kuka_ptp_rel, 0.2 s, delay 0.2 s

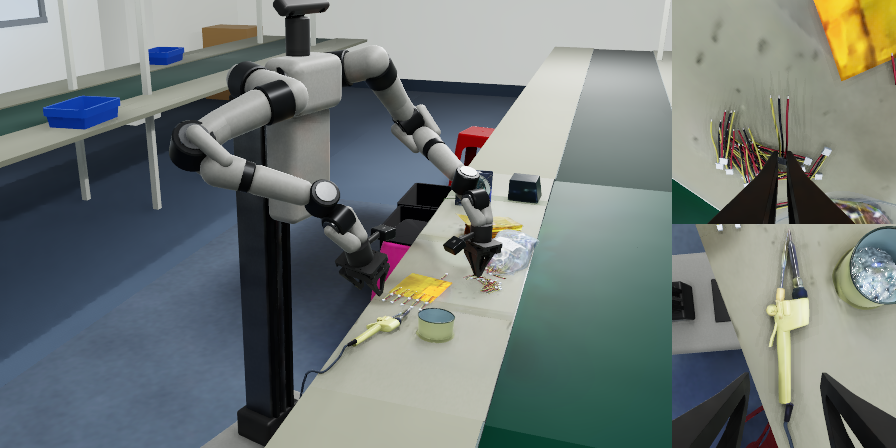R joints 6 80 -19 -138 3 29 -51, 367 -188 124, 3 41 -91, 100 -9 -1, 49. L joints -10 49 -35 -104 -47 6 -71, 448 212 37, 1 -4 -100, -92 39 -2, 6. Torso joints 708. Base. Camera 1158 -1452 818, -54 77 -34, 82 57 0

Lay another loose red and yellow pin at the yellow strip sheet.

R: GRIP(49.6)
L: PTP_REL {A1 3.08, A2 2.74, A3 0.17, A4 -3.83, A5 2.04, A6 5.85, A7 1.25}
L: GRIP(0.0)
